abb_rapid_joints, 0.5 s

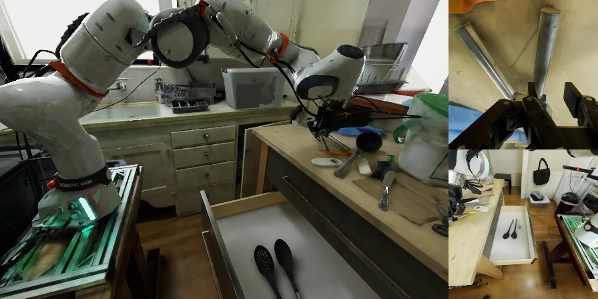R joints -9 50 9 -66 24 132 -86, 844 29 50, 33 39 -86, -89 42 -16, 37. Camera 278 -541 317, 24 86 -44, 97 -25 2
MoveAbsJ [-9.0,50.2,8.7,-65.8,24.4,131.9,-86.2], vmax, fine, tool0;
g_MoveTo 36.6;

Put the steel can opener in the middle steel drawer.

MoveAbsJ [-7.2,56.2,8.1,-60.0,24.1,133.8,-85.4], vmax, fine, tool0;
g_MoveTo 35.9;
